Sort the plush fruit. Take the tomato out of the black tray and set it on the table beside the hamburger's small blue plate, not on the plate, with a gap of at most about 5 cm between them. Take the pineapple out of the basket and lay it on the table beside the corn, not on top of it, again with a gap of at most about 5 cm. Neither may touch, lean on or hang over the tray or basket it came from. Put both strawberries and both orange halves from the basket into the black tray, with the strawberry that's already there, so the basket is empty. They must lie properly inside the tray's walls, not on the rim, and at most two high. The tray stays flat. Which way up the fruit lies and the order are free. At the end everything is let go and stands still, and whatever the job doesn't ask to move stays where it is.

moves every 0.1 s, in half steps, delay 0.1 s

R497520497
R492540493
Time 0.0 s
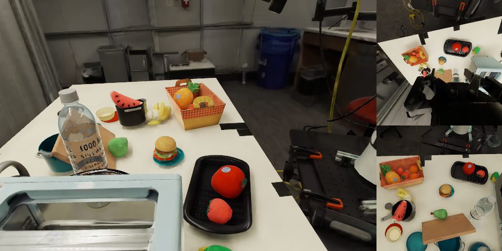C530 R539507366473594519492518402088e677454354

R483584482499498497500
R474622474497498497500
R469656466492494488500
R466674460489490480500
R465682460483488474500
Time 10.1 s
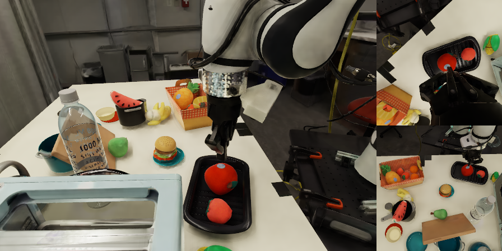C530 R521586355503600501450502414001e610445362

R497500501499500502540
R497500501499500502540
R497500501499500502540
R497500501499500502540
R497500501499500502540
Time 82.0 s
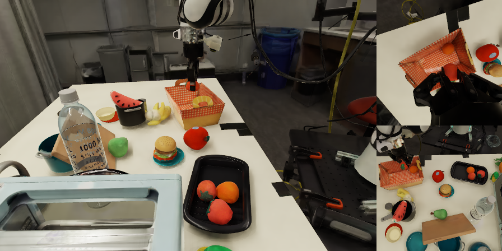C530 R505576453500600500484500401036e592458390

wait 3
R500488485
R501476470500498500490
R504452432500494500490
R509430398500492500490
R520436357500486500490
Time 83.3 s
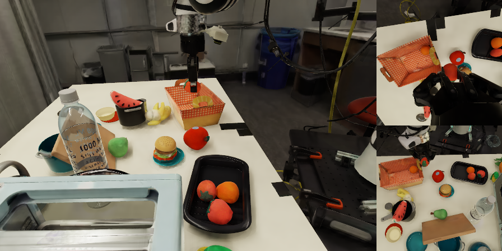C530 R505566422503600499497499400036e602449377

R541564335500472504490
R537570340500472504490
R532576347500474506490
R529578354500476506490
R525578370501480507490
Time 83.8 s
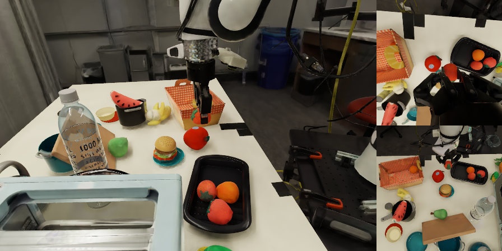C530 R512579386505600498517497402036e606447369

R520578383500484506490
R513578404500488506490
R509578419500492506490
R503580445500494504490
R499582465500496504490
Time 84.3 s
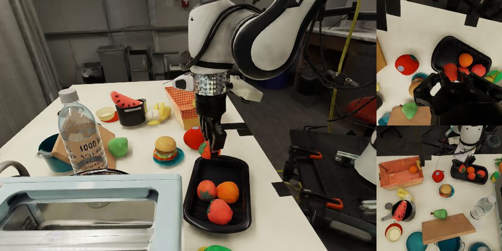C530 R516591366504600498527497404036e603448366

R495580481
R493576491
R493562497498502506490
R490548498500502506490
R489530500500502506490
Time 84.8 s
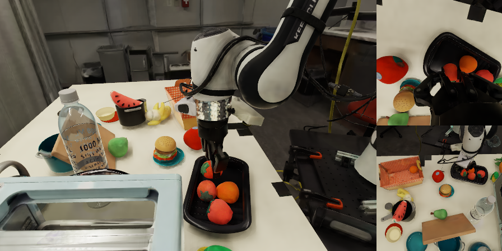C530 R518603362505600498528497404036e594453367

R487518499500500506490
R487510499
R487506499
R487506499
R487506499
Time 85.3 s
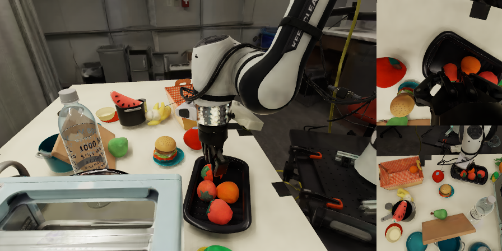C530 R518607362505600498528497404036e591454367

R492506499
R496506500
R498504499
hold
hold
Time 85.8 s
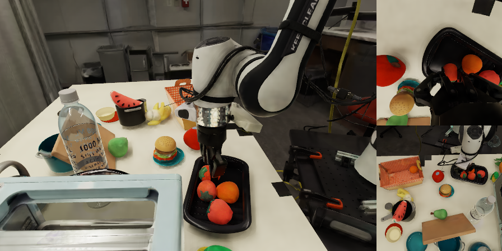C530 R516607362502600498528497404036e590455368

hold
hold
R500496500500500500518
R499496502500500500518
R499496502500500500518
R499494502500500500510
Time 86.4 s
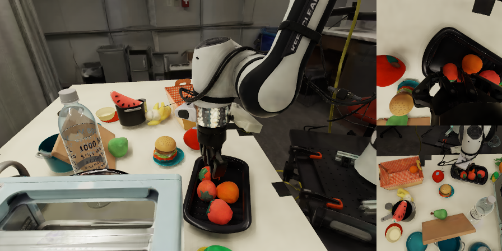C530 R516608362502600498528497404048e590455368

R499476502
R499458502
R502438505
R507422509
R508416538500500496528
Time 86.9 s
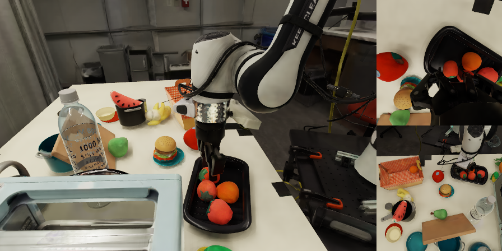C530 R514604362500600499528498404054e593453367

R508414564498500495528
R505412599493494495525
R501410626490488494515
R498406642486478492506
R495406645482472491500
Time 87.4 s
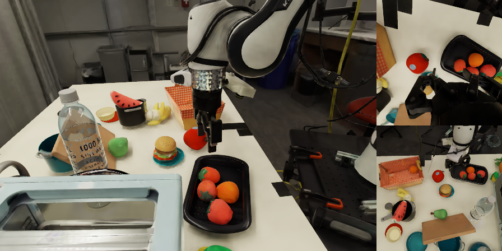C530 R513589379501600499530499404083e602449369

R491406639479464489500
R487408633475460488500
R484412630473456487500
R478418629470454488500
R473442636469454487500
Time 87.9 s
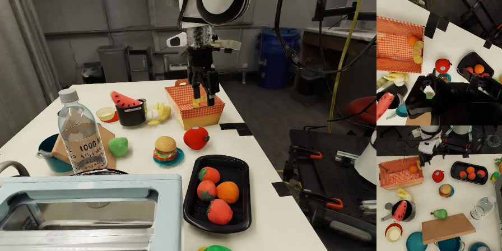C530 R513571409509599493547489413083e604449376

R470462641468454489500
R471506646470458490500
R475540647470462490500
R478572634475470492500
R483590621479476494500
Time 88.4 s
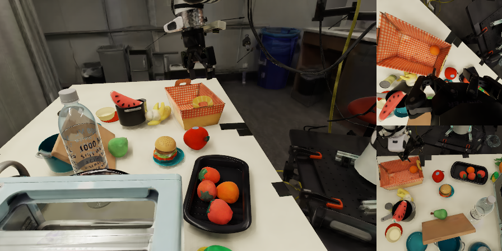C530 R512564435518597485563477426083e596455387

R486590592484482496500
R489582569488486497500
R490560539490488498500
R492542520491490501500
R491522507493490501500
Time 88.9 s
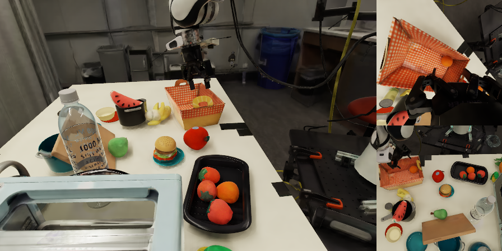C530 R513580454522595480567470432083e585469400

R492508499493492501500
R493502497495492502500
R493500495495492502500
R494502493493492501500
R494502493493492501500
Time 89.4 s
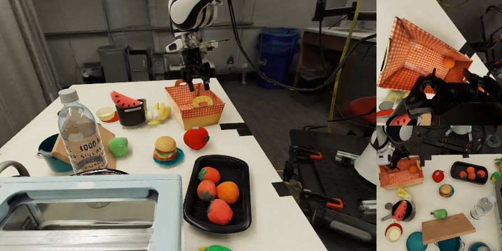C530 R512583456523595480568470433083e584471401

R495502491493494501500
R497502492496498500500
R497502492
R497500492
R498498495
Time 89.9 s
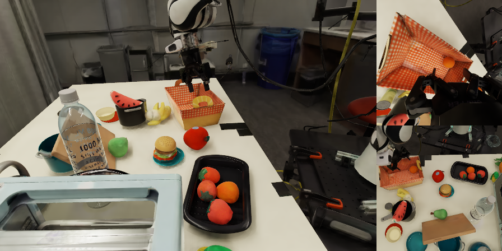C530 R512583456523595480570469436083e584472402

R497498497
hold
hold
hold
hold
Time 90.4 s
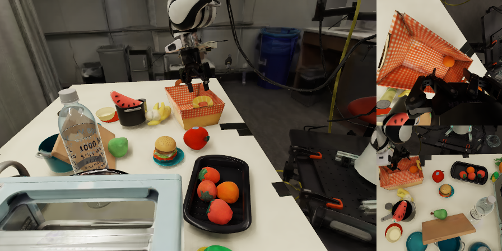C530 R511583455523595479570469436083e583472402

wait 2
R506520491500494500500
R511540485500488500500
R516562481500484500500
R522580479502484501500
R524584484504488500500
R527582487506492500500
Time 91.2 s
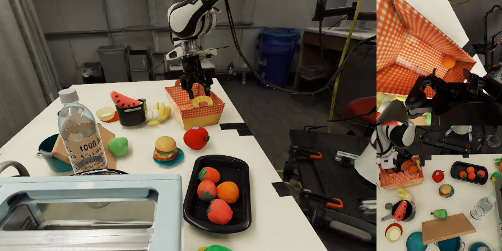C530 R513591452524594477573466440083e583474403

R525570493506494500500
R523560496508494501500
R520548498508494501500
R520540499508496501500
R516532502508496501500
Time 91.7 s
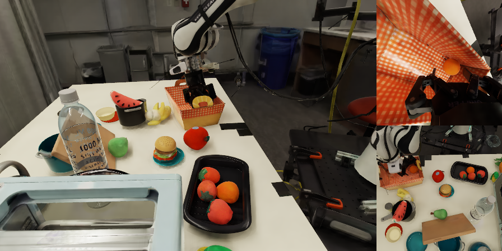C530 R516603449525594476574466441083e581476404

R514526503508496501500
R511518505508496501500
R509512506508496501500
R510506506508496501483
R511506505508496501483
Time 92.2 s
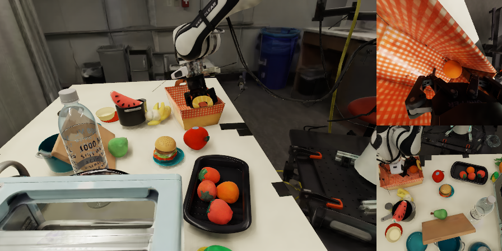C530 R517606448525594477574466441081e581477404

R517506500506496500460
R524510495507496499460
R524510495507496499460
R524510495507496499460
R517514500506496500460
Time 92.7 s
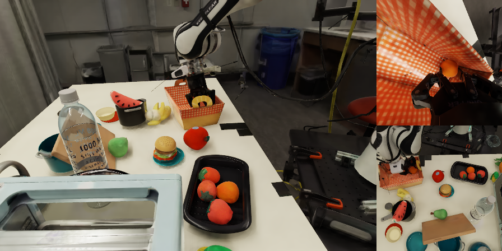C530 R517605448524594477574466441047e581476403

R517514500506496500460
R517514500506496500460
R517514500506496500490
R517514500507496499490
R517514500507496499490
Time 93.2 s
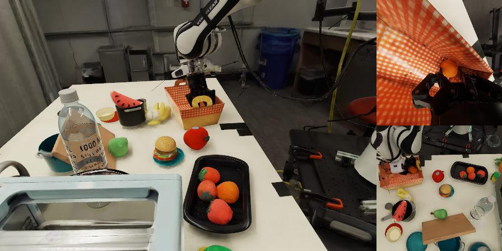C530 R517605448524594477574467441047e582475403

R517514500507496499490
R517514500507496499490
R517514500505496498490
R517514500505496498490
R517514500505496498490
R517514500505498498490
R517514500504498500490
R514512503506498502519
R510508508506500507519
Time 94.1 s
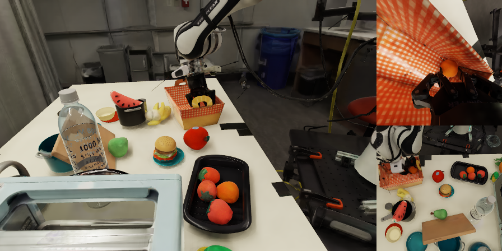C530 R517605448524594478574467442047e582475403

R503512514511498511519
R496510520515498517511
R488510525520498521500
R485510526523496522500
R486510524521496522500
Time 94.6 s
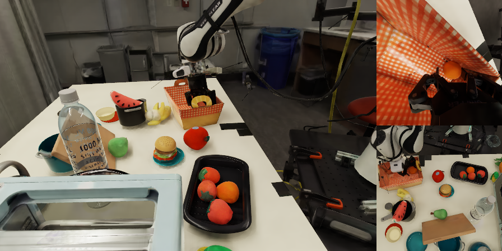C530 R515606451517597483576476440066e583474403

R489508521520496519500
R498504516516496513500
R503502510512496507500
R506500507509496504500
R509500504506498502500
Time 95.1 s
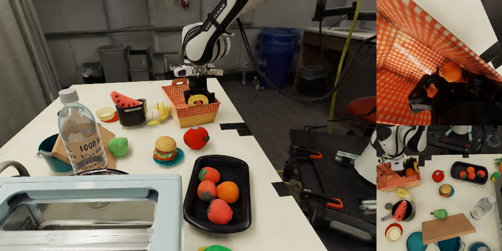C530 R512608453508599491578488439066e584472402

R509500504506498500500
R509498504
R510498502
R508498501
R507498499
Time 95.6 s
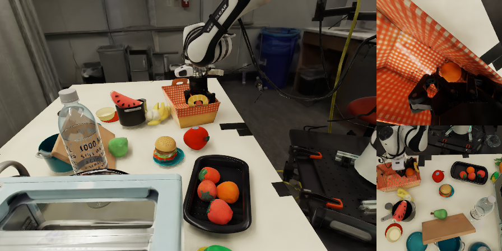C530 R513608454507600493579490439066e584471401

R504498500
R504498500
hold
hold
hold
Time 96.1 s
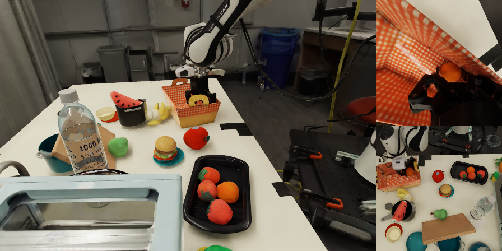C530 R514608454507600494579490440066e585471401

hold
hold
hold
R502496496
R507494492
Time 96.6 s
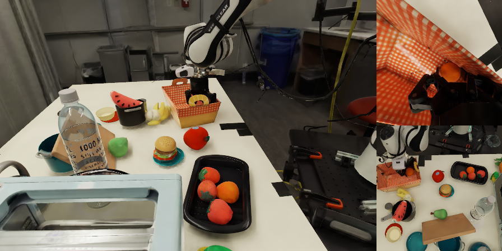C530 R514608454508600494579490439066e585470401

R514494486
R518492482
R521494480
R518494482
R510494487501500503460
R503494493501500503460
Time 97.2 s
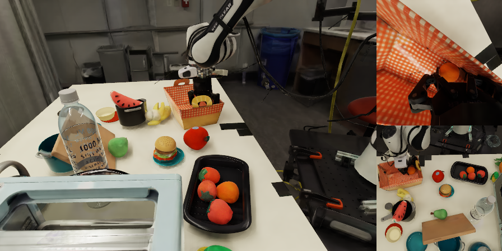C530 R517608451509599493578489439064e586468400

R499492497501498503460
R496494498501498503460
R496494500501498503460
R493494501500500504460
R493494501500500504460
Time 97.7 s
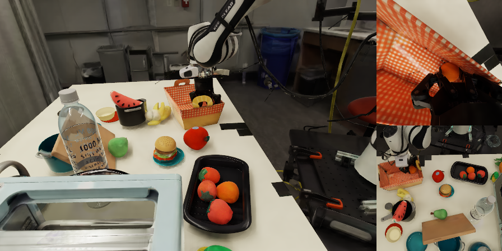C530 R518607450509599493578489439050e587467399

R493494501
R491496501
R493496501
R494498500
R496498498
hold
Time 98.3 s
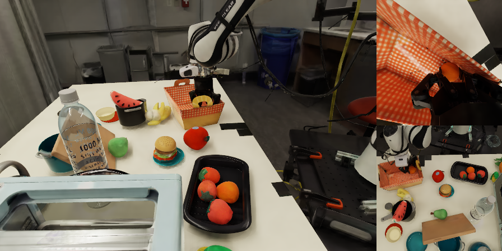C530 R518606451508600494578490439050e587467399

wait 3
R496488498
R497474501
R497448503
R497428503
R499400497
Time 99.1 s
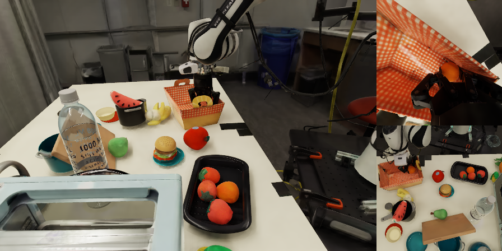C530 R516603451506600495578492438050e588465398

R499380493
R499376487
R500380485
R500408485
R501434487496500494490
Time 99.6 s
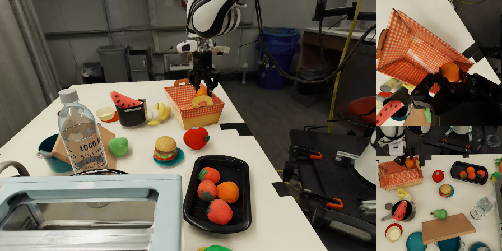C530 R515583450505600495579493439050e595458393

R502466490496500494490
R502486494496500494490
hold
hold
hold
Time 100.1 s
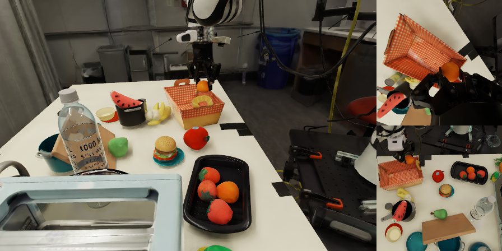C530 R516577449506600495579492439050e598455390

hold
R497498503
R494500504
R493502506
R494506504
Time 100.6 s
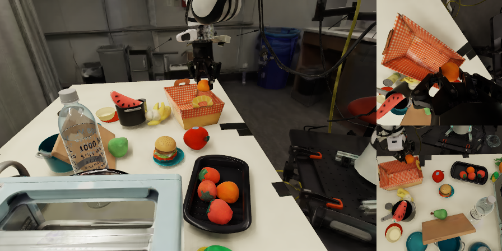C530 R516576448507600494579490440049e598455390

R497508503
R497506501
hold
hold
hold
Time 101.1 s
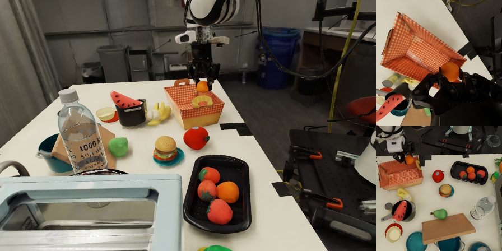C530 R516577449508599493579489440049e597456391

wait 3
R504482491
R506464481
R511438446500504500490
R520418415500510500490
R529424371500518500490
R542442338499524502490
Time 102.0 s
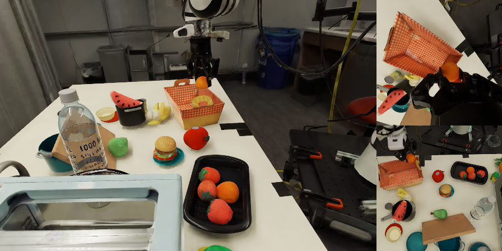C530 R515570443508599493577489437049e599454387

R552482320498530499490
R558516316498536499490
R558546325500540500490
R553564334501544503490
R551574344501544503490
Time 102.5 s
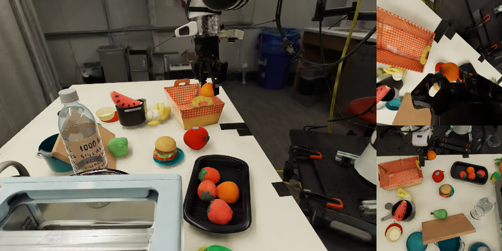C530 R519569411509599488562485423049e609447375

R547578347500544504490
R546578357502540505490
R543578364502536505490
R538574380503528503490
R533570393503522503490
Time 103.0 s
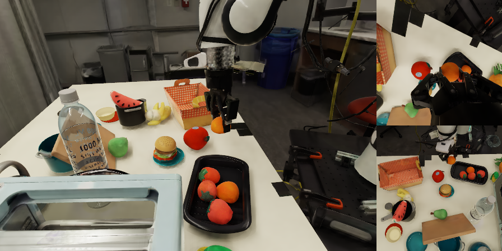C530 R525584382507599485541483410049e610445369

R527566412502514505490
R520568424502510505490
R515572448502506505490
R509578467
R504576484
